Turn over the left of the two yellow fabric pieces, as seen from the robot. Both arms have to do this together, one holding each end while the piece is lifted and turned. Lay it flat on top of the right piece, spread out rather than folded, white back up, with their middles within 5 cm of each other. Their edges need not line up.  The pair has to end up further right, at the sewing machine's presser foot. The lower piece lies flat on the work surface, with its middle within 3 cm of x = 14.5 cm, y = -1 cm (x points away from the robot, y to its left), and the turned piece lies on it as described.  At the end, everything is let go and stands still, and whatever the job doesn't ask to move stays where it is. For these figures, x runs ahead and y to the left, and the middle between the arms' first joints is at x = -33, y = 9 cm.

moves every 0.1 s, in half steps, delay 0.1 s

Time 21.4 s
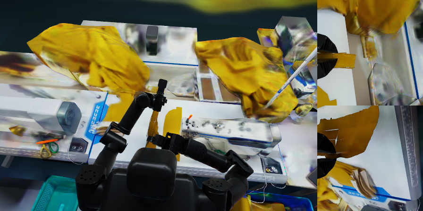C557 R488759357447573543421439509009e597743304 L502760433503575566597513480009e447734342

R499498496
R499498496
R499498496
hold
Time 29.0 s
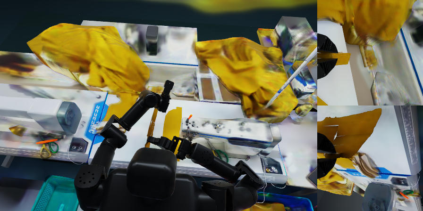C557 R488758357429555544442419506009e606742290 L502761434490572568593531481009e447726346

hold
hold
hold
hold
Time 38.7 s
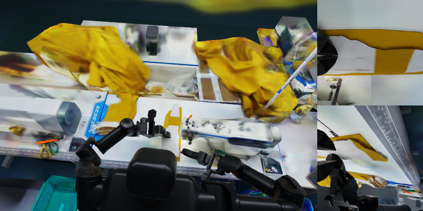C557 R539782348420538546459409505018e626704268 L521792377568573507573433489000e413749326

hold
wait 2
R505494497 L498492500
R511488492 L496480503
R521476482 L484456509502500500506
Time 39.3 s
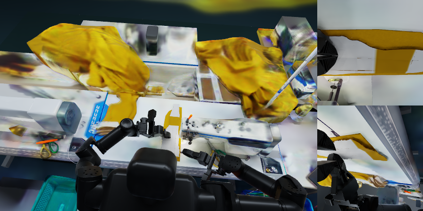C557 R540781347420538547459409505018e626701268 L521792377567574507574433489000e412749326

R529468474 L475430517502500498506
R532468467 L455414529503500495509
R531472463 L435412533503500495508
R531472461 L418416539504498497514
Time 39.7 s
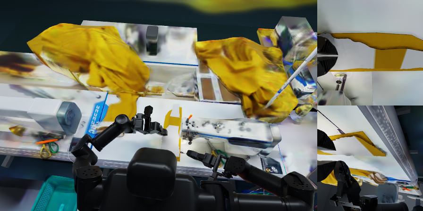C557 R545776343420538547460409505018e626690268 L515784378567574505574434489003e409746327

R531472461 L414414538505498497511
R529474464 L416418537505500497515
R528474466 L419420534504500497510e464464501
R522480475 L441438530504498497509e478476502
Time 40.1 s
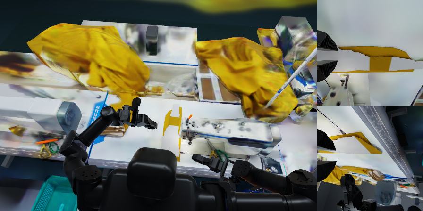C557 R552769335420538546460409505018e623675267 L495770384567574505574434489019e397737327

R515488485 L462452524503498495505
R507494493 L486470511
L498478509
L505482505
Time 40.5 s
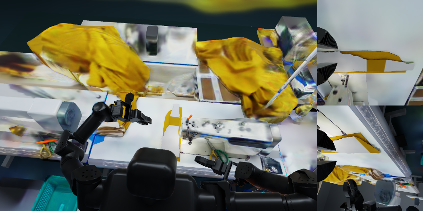C557 R554767332420538547460409506018e621670266 L488765387567574506574434489026e394734327

L505482505
L505482505
L505486503
L502492502
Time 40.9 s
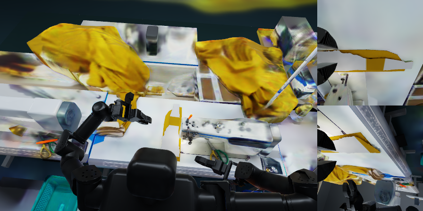C557 R554767332420538547459409506018e621669266 L488763387568573507574433489026e394733327

L502496502
hold
hold
hold
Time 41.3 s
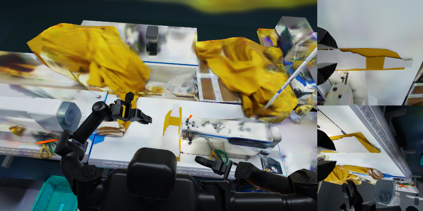C557 R554767332420538547459409505018e621669266 L488762387568573507573433489026e394733327

hold
hold
hold
hold
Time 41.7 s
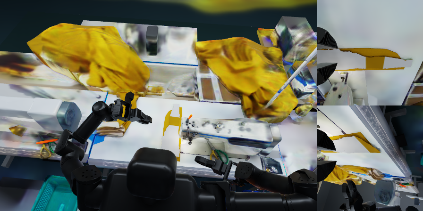C557 R554767332420538547459409505018e621669266 L488762387568573507573433489026e394733327

hold
hold
hold
hold
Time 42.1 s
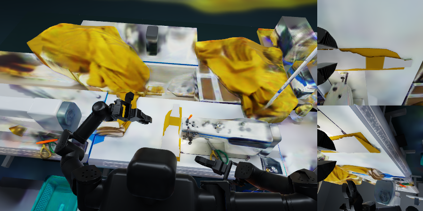C557 R554767332420538547459409505018e621669266 L488762387568573507573433489026e394733327

hold
hold
hold
hold
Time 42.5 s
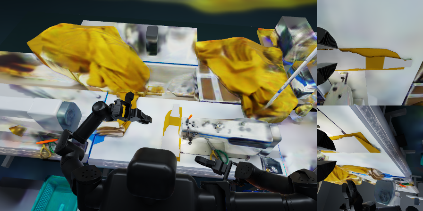C557 R554767332420538547459409505018e621669266 L488762387568573507573433489026e394733327

done
